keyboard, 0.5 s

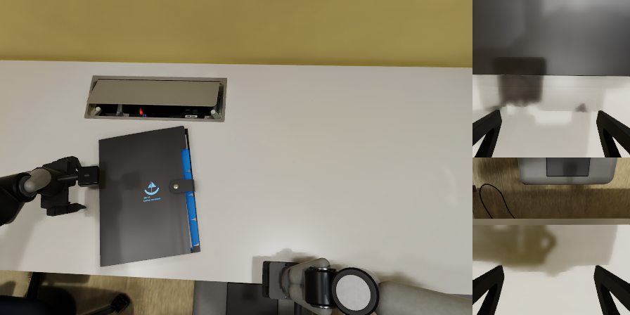R 85 727 -49, 1 100 -1, -100 1 5, 80. L -425 757 155, 15 99 3, 15 1 -99, 84. Camera 801, -4 95 30, 100 5 0

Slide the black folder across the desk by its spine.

L> d43 f16 w6
